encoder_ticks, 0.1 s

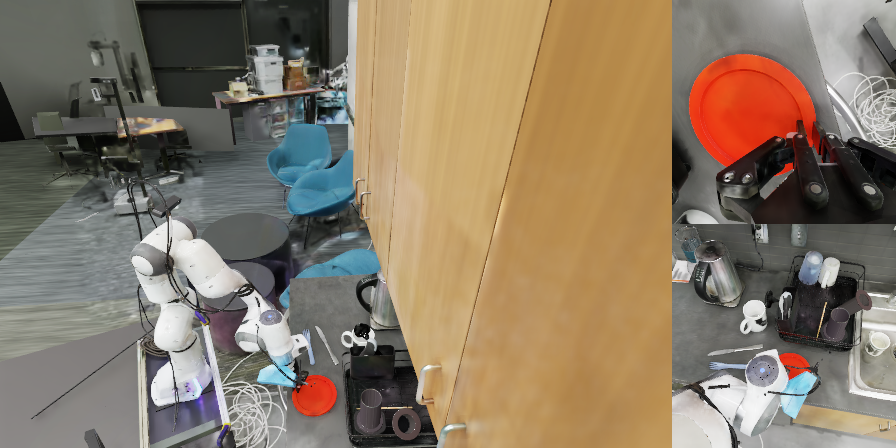R joints -18 -6 -24 -160 -5 166 -86, 325 -279 16, 16 -12 -98, -72 66 -20, 14. Camera 81 -1112 1205, 37 77 -51, 90 -43 0
1841,1978,1774,229,1996,3936,1071,14

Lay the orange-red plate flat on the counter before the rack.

1841,1980,1774,231,1996,3933,1071,3
